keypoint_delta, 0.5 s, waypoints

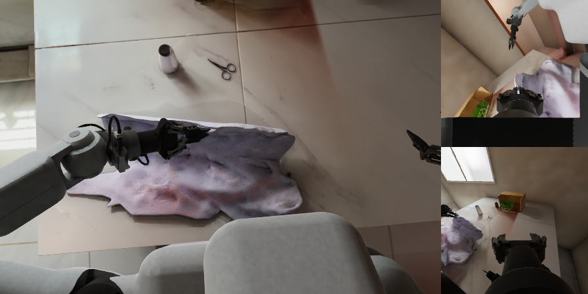R 448 956 223, -39 59 70, 88 2 47, 89. L -31 1022 217, 89 39 24, -5 60 -80, 9. Camera 1175, 0 98 18, 100 0 0

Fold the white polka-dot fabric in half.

L498496463502489515501498497
